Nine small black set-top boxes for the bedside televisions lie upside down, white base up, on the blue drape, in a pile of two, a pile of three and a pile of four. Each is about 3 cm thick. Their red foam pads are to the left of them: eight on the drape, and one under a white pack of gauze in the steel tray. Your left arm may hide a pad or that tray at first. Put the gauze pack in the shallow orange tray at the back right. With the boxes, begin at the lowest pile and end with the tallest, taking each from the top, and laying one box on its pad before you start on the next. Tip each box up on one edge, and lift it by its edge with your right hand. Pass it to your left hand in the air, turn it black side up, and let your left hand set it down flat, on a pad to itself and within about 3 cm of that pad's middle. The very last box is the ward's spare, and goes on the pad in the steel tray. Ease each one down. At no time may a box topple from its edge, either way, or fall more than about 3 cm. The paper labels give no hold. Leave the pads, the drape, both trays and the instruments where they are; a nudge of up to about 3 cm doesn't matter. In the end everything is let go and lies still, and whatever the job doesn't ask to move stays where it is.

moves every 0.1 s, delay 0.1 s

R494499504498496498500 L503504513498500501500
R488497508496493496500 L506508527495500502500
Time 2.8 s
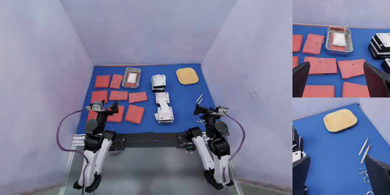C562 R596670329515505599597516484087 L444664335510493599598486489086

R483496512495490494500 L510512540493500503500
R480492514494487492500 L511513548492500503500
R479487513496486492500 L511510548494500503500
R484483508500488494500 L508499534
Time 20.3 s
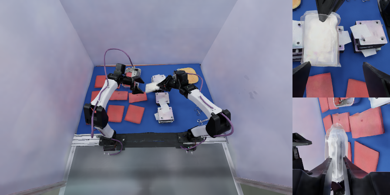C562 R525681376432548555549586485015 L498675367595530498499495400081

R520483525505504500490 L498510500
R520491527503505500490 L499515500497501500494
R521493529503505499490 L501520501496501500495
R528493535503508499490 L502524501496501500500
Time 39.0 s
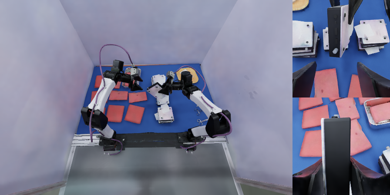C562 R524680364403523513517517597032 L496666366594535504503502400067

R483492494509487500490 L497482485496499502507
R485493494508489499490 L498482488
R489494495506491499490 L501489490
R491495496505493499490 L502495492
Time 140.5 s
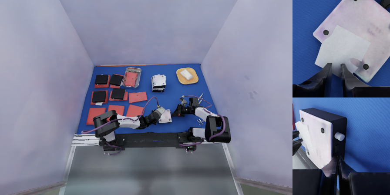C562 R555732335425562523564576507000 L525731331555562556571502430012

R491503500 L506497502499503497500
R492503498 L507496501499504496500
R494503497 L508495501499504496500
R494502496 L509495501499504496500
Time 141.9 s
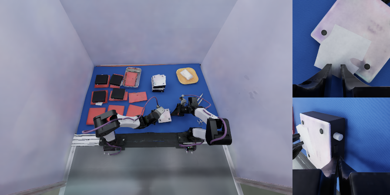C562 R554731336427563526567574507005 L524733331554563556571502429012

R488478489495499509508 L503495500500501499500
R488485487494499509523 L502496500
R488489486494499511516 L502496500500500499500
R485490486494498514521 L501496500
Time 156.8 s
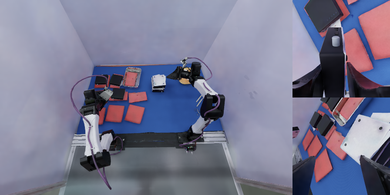C562 R546683399412523542544572554071 L415691341486576563576549458031

R514521523483514502500 L451515495504484514490
R513517520485513502500 L457512497504486513490
R511518519484514502500 L457512497505484514490
R510519519482516502500 L456511497505482516490
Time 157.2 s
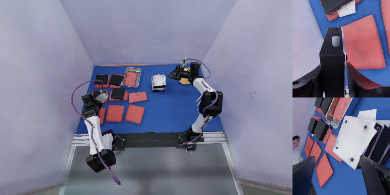C562 R548689404416528546547579539071 L403698338469574560577556470031

R508521518480517502500 L457513496506479517490
R505523516478518503500 L459513495506476518490
R502519511481516503500 L467508497507476517490
R501515508484514502500 L473503499508477516490
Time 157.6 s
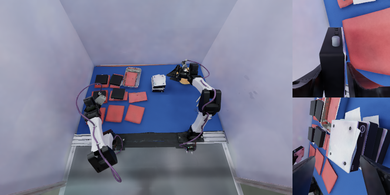C562 R549695408422535551550585518071 L394706336450568554573566484031

R500509505490510501500 L481505502507483511490
R501506504493507501500 L484509502505488507490
R503505503496505501500 L486511500504491504490
R503504503497504500500 L489511500503494502490
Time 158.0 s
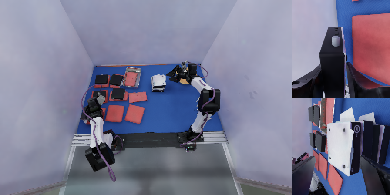C562 R549697409425539553550586507071 L390710336438561549568573495031

R503504502498503500500 L491508500503496501490
R503504502498503500500 L492506500502496501490
R503503502 L492507500502497501490
R502503501 L493509500501497500490
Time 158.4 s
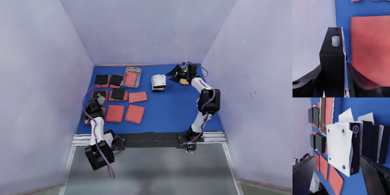C562 R549697409426540554550586505071 L389712336437560549568573497031

R502503501 L493511498
R501502500 L494510499
L494507499
L495504500
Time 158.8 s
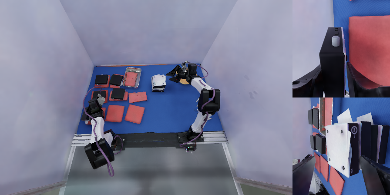C562 R549698410427540555550586503071 L389715336436560548568573498031

L495502500
L496502500
L496502499
L496503499
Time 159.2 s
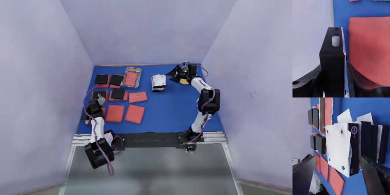C562 R549698410427540555550586503071 L389715336436560549568574499031

L496503498
L498502499
hold
hold
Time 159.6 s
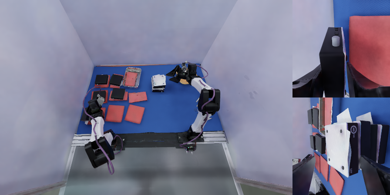C562 R549698410427541554550586503071 L388716336436560548568573500031

hold
hold
L506506502500500495490
L512511504500499490490
L515511504500499489514
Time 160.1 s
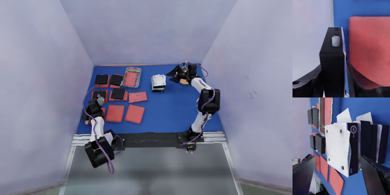C562 R549698410427541554550586503071 L388717336436560548569572501031

L516507504500500489500
L518505504501501490517
L519506504501501490506
L523509504501501489517
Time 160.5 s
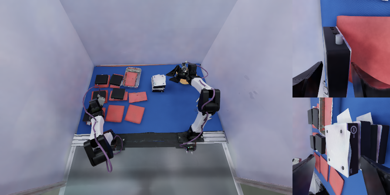C562 R549698410427541555550586503071 L391721336441566546575566502047

L525512503500501487514
L526513501499501486519
L526514500499501485510
L525513498498501486513
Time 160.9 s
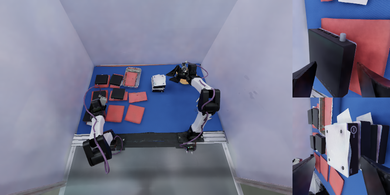C562 R549698410427541555550586503071 L397724337448571548582557503068

L525513497497500486507
L519497496497499493505
L513480496498499499500
L510461496499499506500
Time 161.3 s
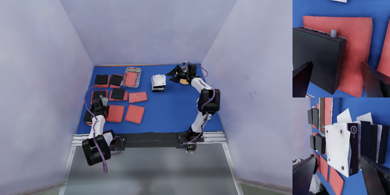C562 R549698410427541555550586503071 L403728336456576547587549503077

L506449495500497510500
L504458492499497509500
L503473490497502503500
L503485489495508496500
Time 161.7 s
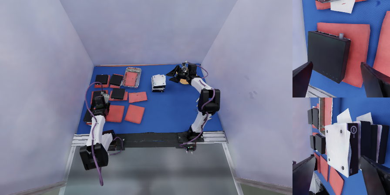C562 R549698410427541555550586503071 L406715339452571551584554504077

L511487497496516491495
L519482507498522488495
L532481517499527487494
L541483522500529485500
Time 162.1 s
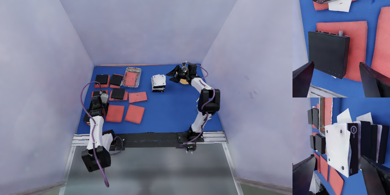C562 R549698410427541555550586503071 L407711339462575555588547496073

L546487524499528485495
L549489525499527486500
L545491522499523488500
L545491521499521489500
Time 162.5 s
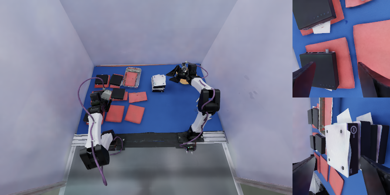C562 R549698410427541555550586503071 L418708347485577562591536478068

L544489521500520490500
L546486525501520490500
L547486526501519489494
L547487527502518489494
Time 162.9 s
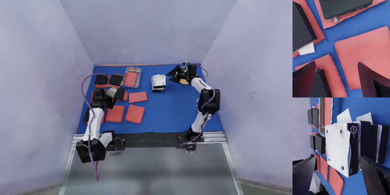C562 R549698410427541555550586503071 L429707354504578562588527461067

L547485529503517488500
L538486523503513490500
L538485524504513490500
L540485525504513490500
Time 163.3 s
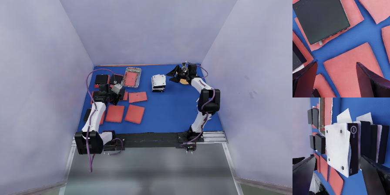C562 R549698410427541555550586503071 L440707361519577560584519449062

L546484528504515489500
L539485523503513491500
L540485523504513491495
L541485523504513490495
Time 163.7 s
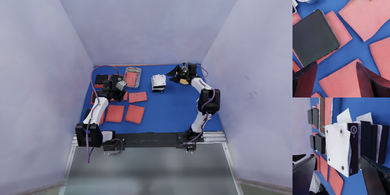C562 R549698410427540554550586504071 L449706369530575559580514441062

L547485527504515489500
L540486522503513491500
L540486522503514490500
L542485522503514490500
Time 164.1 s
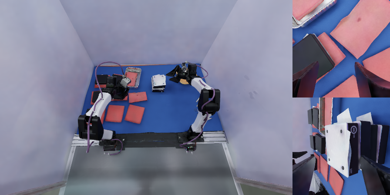C562 R549698410427540554550586504071 L459705376541572556574509433058

L548485526503516489500
L541487520503514491500
R499503500 L542487518503515490494
R498506500 L543487518503515489494
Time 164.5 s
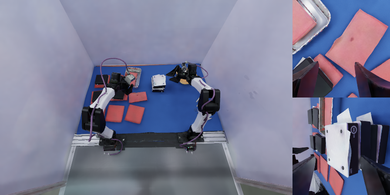C562 R549698410427540554550586504071 L469705383552568552567505426057

R497509500 L549486523503517488500
R498507501 L542487518503515490500
R497510501 L543488516503516489500
R495513501 L544488516503517489500
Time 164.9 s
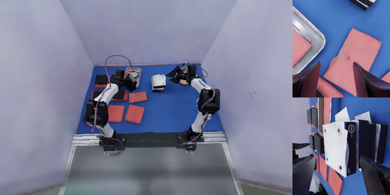C562 R549700409427540555550586504071 L478705390562563547559501419052

R494518501 L549487520504519487500
R492521502 L553490521503521486494
R492523503 L553492519503523486494
R493520503 L546490514503521487500
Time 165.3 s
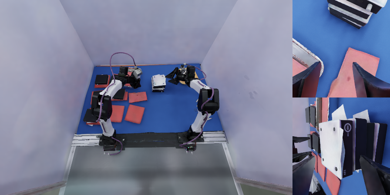C562 R547704408426540554550586505071 L489706398573556539549497413049

R495516504 L544490511504522487500
R496511505 L540490506504522487500
R497509506 L537490505504521488500
R498508505499503500500 L530491500504518490500
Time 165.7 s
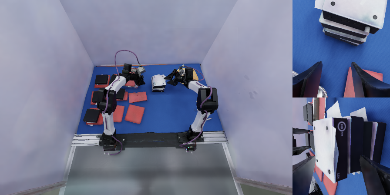C562 R546708408425540553550586506071 L499707405584547528535493407047

R499508505498503500500 L527493496503517490494
R500507504497503500500 L524492494503517491494
R500507504497503500500 L524492496504516491500
R500506504497503500500 L522493495503516491500
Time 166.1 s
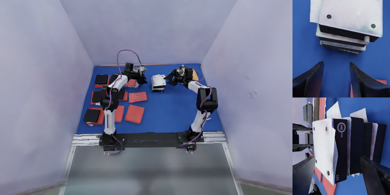C562 R545708408425539553550586507071 L504708408589540520525493403041

R500506504497503500500 L520494492502515492500
R500505504498503500500 L518493492502513493500
R500502503 L517494491502514493500
R500500502 L517495490501515492500
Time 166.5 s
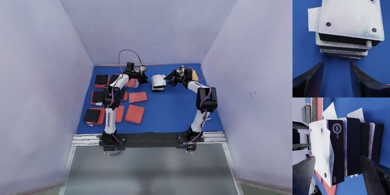C562 R545710409426540554550586504071 L507709409593535514517494402041

L516495490501514493500
L513497487499511495500
L510496485498509496500
L509493486499507497500
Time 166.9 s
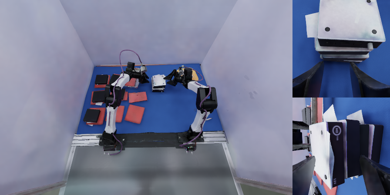C562 R545710409427540555550586504071 L509710410595531508510495401041

L509493487499507497500
L508494488499506498500
L507494489499505498500
L506495492499504499500
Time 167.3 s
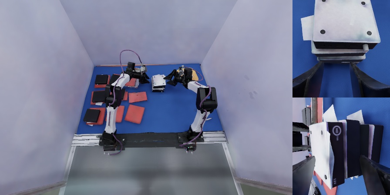C562 R545710409427540555550586504071 L510709408595530505507495400041

L503497496
L500498499
hold
L498504500
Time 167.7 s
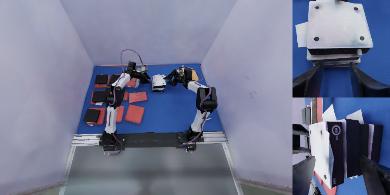C562 R545710409427540555550586503071 L512707407596528502503495400041

L498503501
L498503501
L498503501
L498503501
L499503501
L499503501
L499503501
L499503501
L500503500
L500502500
hold
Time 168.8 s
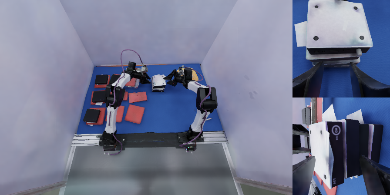C562 R545710409427540555550586503071 L512707407596529502503494400041

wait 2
L507502501500498501500
L513502501501497503500
R500498500 L521501503502496504500
R500497500500499501500 L529498503503495504500
R501493500499499504500 L533497504504494503500
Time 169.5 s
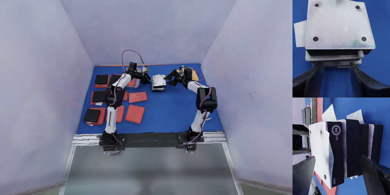C562 R545710409427540555550586503071 L514709407595531503505494400041

R502489500499499506500 L531496506504493503500
R502484501499499509500 L526497507504493503500
R502480502498499512500 L522497507503493503500
R503477503498500513496 L515497506503494502500
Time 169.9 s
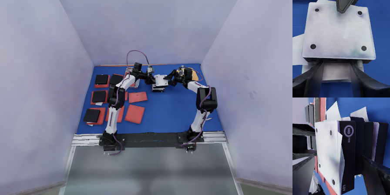C562 R544708408424538553546588504071 L523709407594533507508498400041

R503476503498500513500 L509497506502496501500
R494478501498499512489 L503496506502497500500
R485481499498498510492 L501496504
R480487498499498506484 L500496504501499499500
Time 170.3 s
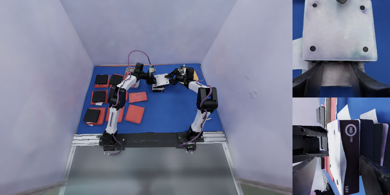C562 R545704409421531553538592502064 L524709407593535510511498401041

R477493498499498503489 L498496503
R481499498500499500478 L498496503
R488504500500501497485 L497496502
R498505504500503496474 L497496501500501499500
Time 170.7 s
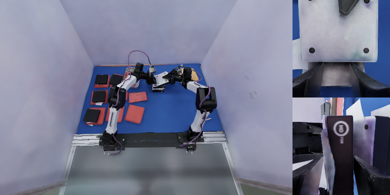C562 R539702408419529550536593503043 L524709407593535510511498401041

R502506504500503496483 L495496501
R499498503501502489483 L496495501
R496490502501502481484 L496495501
R492481502502502474484 L496494502
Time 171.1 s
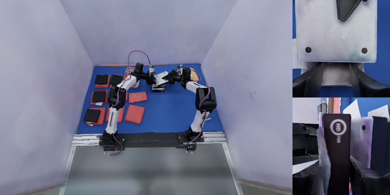C562 R538704408420533551540592504032 L524710407593535509511497401041

R489475500503502470484 L497494502
R489473497503502469490 L499494500
R491474495503502469490 L502494499501502498500
R499465492503501477490 L498489497501502498500
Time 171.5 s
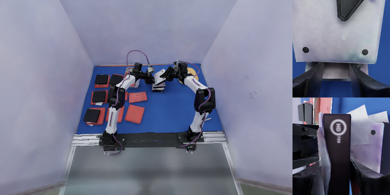C562 R534699410431551552562578506032 L522710408593535511513497401041

R506455490503499485490 L493485496501502498500
R509457491502498492490 L491484496
R512452487506494495490 L483478495
R510449481509489496490 L477471494502500500500
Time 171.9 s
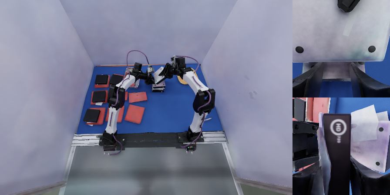C562 R532691408438559551573568510032 L522710407594534508510496401041

R510451480509488497490 L473467495
R507448476513484499490 L468456492504499501506
R504451473515480500490 L467449488504500501506
R502458468517477500490 L468446482504500502508
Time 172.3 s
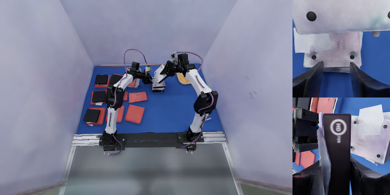C562 R533682404434558547573564523032 L516706406593535508510495401044

R499461467519475500490 L469445479504501502500
R498466466520475501490 L470444477504500503505
R498471465521475501490 L471444476504501503500
R497479464520475502490 L473444473504501503505
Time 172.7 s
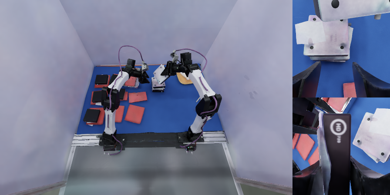C562 R532674396424551540565558549032 L508696401592538507509495401051

R497484465520475502490 L474446470503501503500
R495487466521475503490 L475449465502501504506
R494488467523476504490 L476451463502501504500
R493488467524476505490 L477454461502501505506
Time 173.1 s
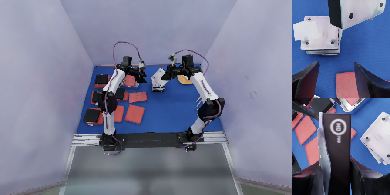C562 R531673387416545529551550570032 L503685394591541505508496400057

R491488468525476506490 L477457459503500505500
R489488469526476507490 L478461457503500506506
R487492468526476507490 L479465455503500507500
R484497466526476508490 L481474453502499508506
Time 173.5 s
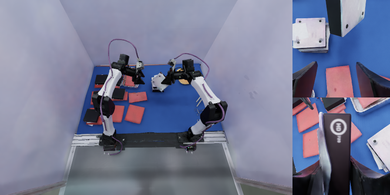C562 R530674378409538519533536587032 L499674383590543503505497400064

R482499466527476509490 L483482452500499509500
R480503469525479509490 L490493454499499509509
R479503475523481509490 L495499461499500508507
R480502480520485508490 L500504467499500507505
